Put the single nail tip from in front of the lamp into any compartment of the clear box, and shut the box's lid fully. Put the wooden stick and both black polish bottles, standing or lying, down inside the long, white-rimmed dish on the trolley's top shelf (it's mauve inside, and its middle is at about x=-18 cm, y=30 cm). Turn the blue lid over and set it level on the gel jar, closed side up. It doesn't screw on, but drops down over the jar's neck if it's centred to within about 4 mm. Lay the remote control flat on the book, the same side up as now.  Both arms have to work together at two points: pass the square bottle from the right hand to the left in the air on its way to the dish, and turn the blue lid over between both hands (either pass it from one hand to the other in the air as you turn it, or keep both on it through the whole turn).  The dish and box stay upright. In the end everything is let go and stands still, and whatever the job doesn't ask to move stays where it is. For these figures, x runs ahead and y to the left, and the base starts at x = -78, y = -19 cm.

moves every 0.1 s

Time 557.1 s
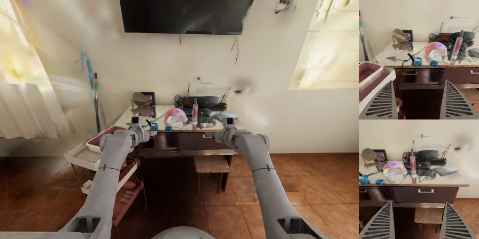C527 R558618441494546588600504505119e551594285 L447617441501547588600499499119e436594286 E500527

R508505495498502499460 L496501491498505497460 B500500502
R516511490497503499460 L492503482496509494460
R523515486496504499460 L485505474493512492460
R525518484495505498475 L485507469492515491473
R526518484494505498482 L482505468491515491481
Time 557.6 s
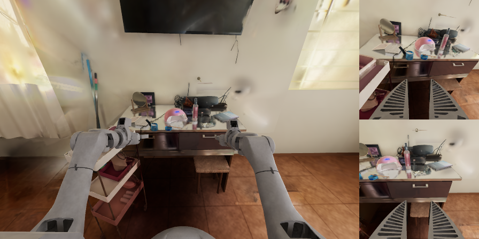C527 R565623436499551586600503499051e552595283 L443619431525553581597484480049e422591283 E500527

R525518484494505499500 L482506467490514491500
R525518484495505499500 L482505467489513491500
R525518484495505499500 L482503466489513491500
R525518483494505500500 L482502466488512491500
R525517483494505500500 L482502466487511491500
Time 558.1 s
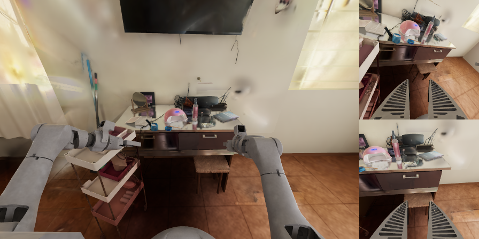C527 R577631429506559581600502491049e553596283 L438622414553560560585462463047e402577283 E500527

R522515484495505500500 L485500469488509491500
R519513486496504500500 L485498474490507493500
R516511489497503500500 L489498479491506494500e481467507
R510507493498502500500 L492496490495503497500e487476505
R509506493498502500500 L490494494497501498500
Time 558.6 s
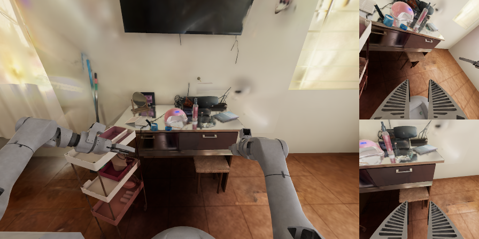C527 R583635425510563577599502486049e553596282 L434623403565562543576448461047e393563286 E500527

R510506493498502500500 L495497491496502498500
R509507493498502500500 L496497490496502497500
R508506494 L497496493497502497500
R507505495498501500500 L498497494497502498500e493481504
R506505495 L497496495497501498500e493479504
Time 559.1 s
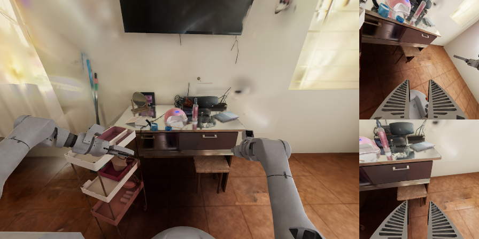C527 R586638422511565576599502484049e554596282 L434623398570562536571441462047e391557288 E500527

R506503496499501500500 L490496497498500500500
R505503496499501500500 L493497497498501499500
R504504496 L498496497
R503503497 L497497500
R503502498 L498499500e497493500
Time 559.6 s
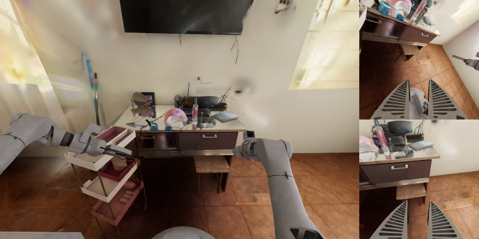C527 R588638422512565575599502483049e554596282 L433623396571562533570439463047e389552290 E500527

R502502498 Le497493500
R502502498 L496498502
R502502498 L498498502
R501501499 L499499501
hold
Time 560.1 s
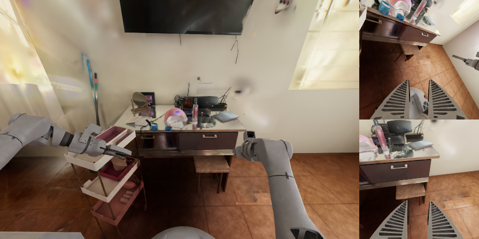C527 R588639421512565575599502483049e554596282 L432623397571562534570439463047e389551290 E500527

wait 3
B505500500
B510501500
B515501500
B519501500
B521502500
B522502500
B522503500
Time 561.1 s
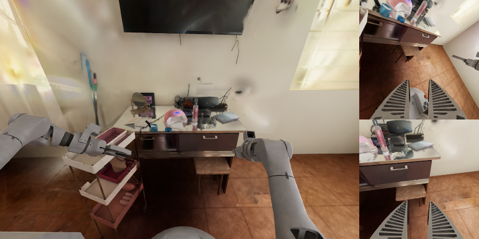C526 R587641421511565575599502484049e554598282 L431625395571562534571439464047e389553288 E500527

B522503500
B522503500
B521503500
B521503500
B521503500
